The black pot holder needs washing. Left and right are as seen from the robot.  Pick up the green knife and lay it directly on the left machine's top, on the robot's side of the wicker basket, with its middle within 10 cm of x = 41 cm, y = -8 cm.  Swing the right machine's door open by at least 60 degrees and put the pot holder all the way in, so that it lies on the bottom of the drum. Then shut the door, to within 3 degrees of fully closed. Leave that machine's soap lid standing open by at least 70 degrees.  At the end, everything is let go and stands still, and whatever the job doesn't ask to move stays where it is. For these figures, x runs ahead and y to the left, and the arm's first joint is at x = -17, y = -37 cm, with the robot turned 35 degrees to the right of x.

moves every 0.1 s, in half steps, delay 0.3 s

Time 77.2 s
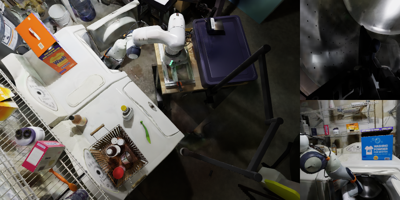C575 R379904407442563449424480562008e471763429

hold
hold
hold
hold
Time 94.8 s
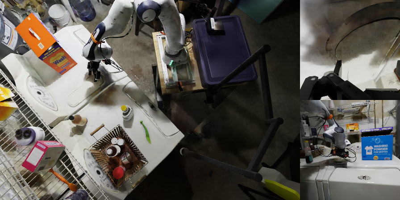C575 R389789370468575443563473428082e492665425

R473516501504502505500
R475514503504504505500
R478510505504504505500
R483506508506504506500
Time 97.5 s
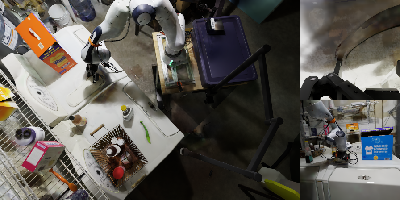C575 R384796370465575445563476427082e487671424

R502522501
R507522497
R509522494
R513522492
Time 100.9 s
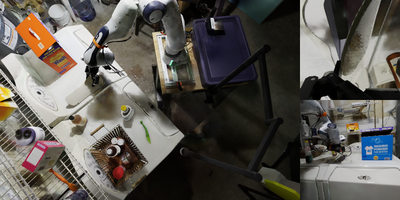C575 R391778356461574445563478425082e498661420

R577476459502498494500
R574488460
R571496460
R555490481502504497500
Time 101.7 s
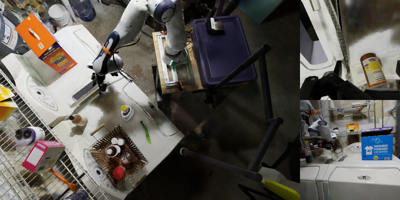C575 R406772341465575444565476428082e508656416

R567388577
R583382585502500494500
R595382588503500492500
R583420571504500493500
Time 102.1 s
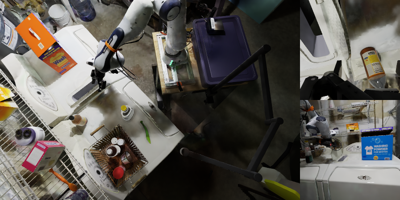C575 R407763345463574444564477427082e516653417

R568460554506502494500
R551494535507502493500
R537514524507500490500
R527518520505500492500
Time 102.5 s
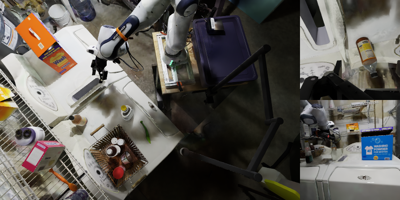C575 R414745353462573442564476427082e535648419

R522514517505500492500
R516508515503502495500
R512500510
R508496503
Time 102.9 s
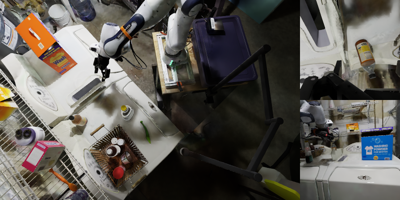C575 R418745355463574444564476427082e540647420

R506496499
R501496498
hold
hold
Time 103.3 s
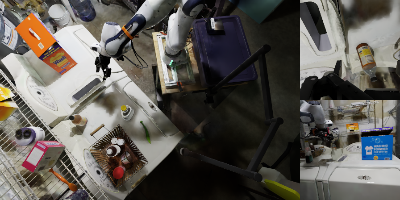C575 R419746357464575445563476426082e542647420

hold
hold
hold
hold
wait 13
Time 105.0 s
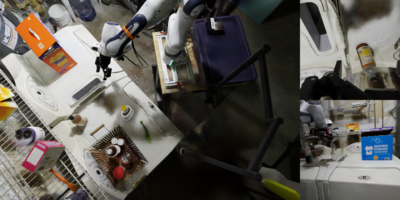C575 R420746357464575445563476426082e542647420

hold
hold
hold
hold
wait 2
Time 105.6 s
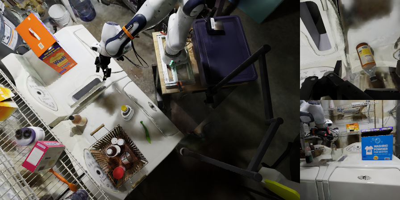C575 R419745357464575445563476426082e542647420

hold
hold
hold
hold
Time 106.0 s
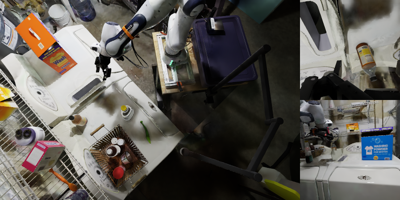C575 R419745357464575445563476426082e542647420

done
